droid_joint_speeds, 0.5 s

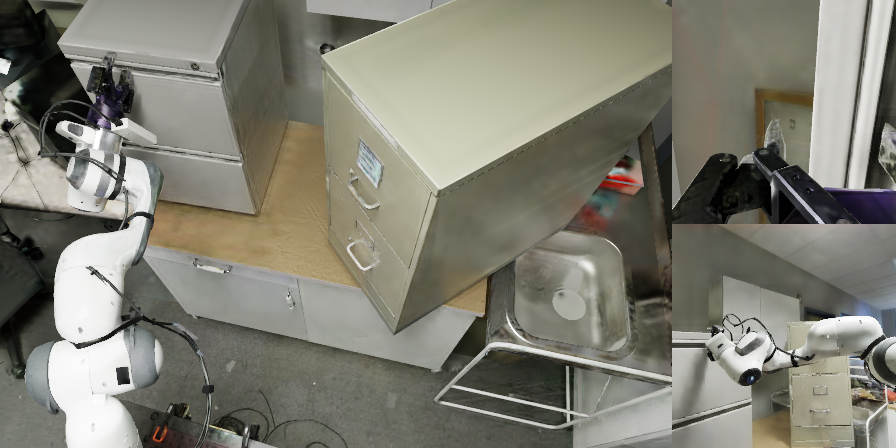R joints 3 22 26 -74 -153 143 49, 803 299 662, 91 8 42, 41 4 -91, 70. Camera 96 -424 1420, 49 14 -86, 28 -96 0

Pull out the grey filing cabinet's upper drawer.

[0.00, 0.00, 0.00, 0.00, 0.00, 0.00, 0.00, 0.20]
